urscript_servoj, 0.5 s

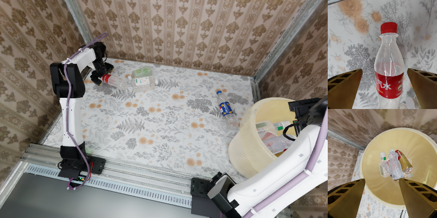R joints -43 67 106 -91 -1 38, 167 -443 376, 47 -40 -78, -88 -29 -38, 70. L joints 5 138 122 -61 -8 -64, 511 401 47, 19 17 -97, 94 -30 13, 93. Camera -92 -100 751, 53 10 -84, 19 -98 0
servoj([-0.7551, 1.1636, 1.8568, -1.5880, -0.0197, 0.6548]) # right
rq_move(64) # right
servoj([0.0838, 2.4094, 2.1211, -1.0580, -0.1379, -1.1147]) # left
rq_move(2) # left

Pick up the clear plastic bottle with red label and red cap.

rq_move(62) # right
servoj([0.0879, 2.4321, 2.0807, -0.9585, -0.1323, -1.1210]) # left
rq_move(1) # left
